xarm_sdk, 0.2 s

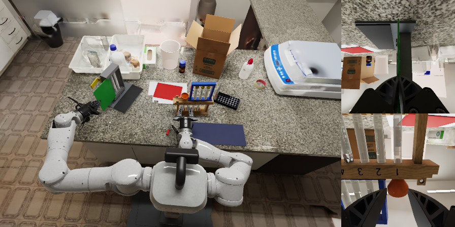R 489 -21 151, 99 7 14, -7 100 1, 35. L 477 523 148, 87 -35 -35, 38 93 0, 3. Camera -166 30 1079, 54 3 -84, 8 -100 1
right.set_servo_cartesian([489.2, -21.1, 150.7, 3.2, 82.0, 7.0])
right.set_gripper_position(331)
left.set_servo_cartesian([476.5, 522.6, 147.7, -179.3, 69.7, 158.6])
left.set_gripper_position(28)

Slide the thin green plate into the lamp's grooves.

right.set_servo_cartesian([488.9, -22.1, 150.4, 3.7, 82.0, 7.4])
right.set_gripper_position(332)
left.set_servo_cartesian([482.5, 520.8, 148.6, -179.1, 69.8, 158.8])
left.set_gripper_position(0)
